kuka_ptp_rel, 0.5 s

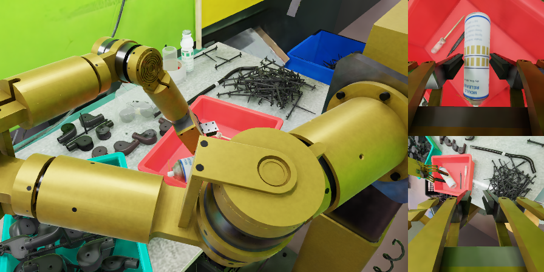R joints 18 58 38 -89 109 114 65, 314 -185 327, 4 39 -92, 36 -87 -35, 24. L joints -17 41 17 -119 78 -56 -141, 280 187 66, -2 -44 -90, -86 46 -21, 56. Camera -78 635 670, 48 -56 -67, -76 -65 1

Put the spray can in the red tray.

R: GRIP(25.1)
L: PTP_REL {A1 2.17, A2 0.14, A3 -1.89, A4 0.34, A5 1.37, A6 -0.81, A7 -0.44}
L: GRIP(45.0)
